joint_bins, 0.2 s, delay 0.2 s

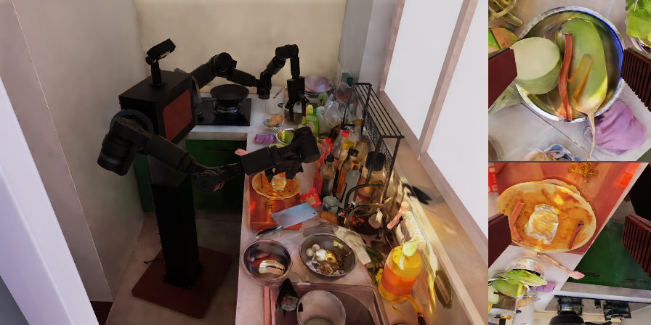R joints -22 71 88 -51 62 118 91, 511 -84 197, -28 41 -87, -83 -56 0, 85. L joints 51 47 -95 -104 -66 121 -13, 451 504 177, 16 -10 -98, -53 -85 0, 81. Camera 781 -1239 1084, -28 77 -56, 94 35 0

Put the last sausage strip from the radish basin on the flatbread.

128 128 128 128 128 128 128 254 131 130 128 128 131 125 130 198
